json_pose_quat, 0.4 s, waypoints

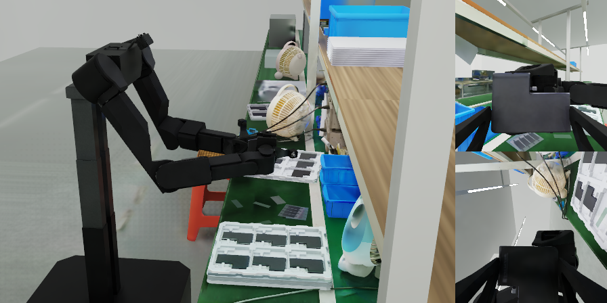R 511 29 190, -4 100 7, -4 7 -100, 65. L 481 38 178, 49 -76 42, -84 -54 1, 87. Camera 579 -1760 805, -11 93 -34, 99 11 0
{"right": {"position": [0.511, 0.029, 0.190], "rotation": [0.732, -0.681, -0.002, 0.029], "gripper": 0.065}, "left": {"position": [0.481, 0.038, 0.178], "rotation": [0.406, 0.473, -0.254, 0.739], "gripper": 0.087}}

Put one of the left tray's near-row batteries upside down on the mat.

{"right": {"position": [0.511, 0.028, 0.187], "rotation": [0.729, -0.684, -0.003, 0.028], "gripper": 0.052}, "left": {"position": [0.481, 0.039, 0.176], "rotation": [0.407, 0.474, -0.252, 0.739], "gripper": 0.100}}
